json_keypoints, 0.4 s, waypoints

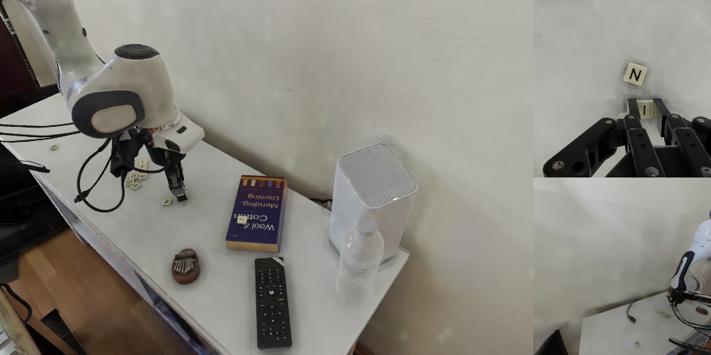R 450 -77 14, 0 0 -100, 55 84 0, 18. Camera 181 -616 595, 52 50 -70, 66 -75 -5
{"arm": {"points": [450.1, -77.1, 133.6, 440.2, -92.4, 13.5, 460.8, -61.0, 13.7]}}

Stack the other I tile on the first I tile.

{"arm": {"points": [454.3, -112.5, 190.1, 451.4, -121.3, 70.0, 457.6, -102.1, 70.1]}}
